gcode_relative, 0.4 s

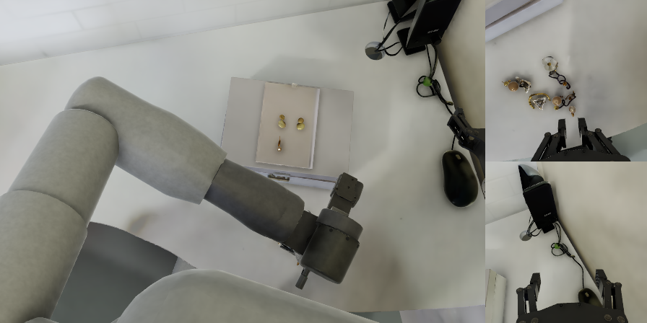R 474 -234 226, 82 10 -57, 12 -99 -1, 72. L 209 -49 47, 2 0 -100, -18 -98 -1, 17. Camera 126 37 917, 23 8 -97, 32 -95 0

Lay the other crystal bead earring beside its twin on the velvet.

T2 G91 G1 X0.9 Y-0.1 Z-0.5 A-0.2 B0.1 C0.2 S17.6
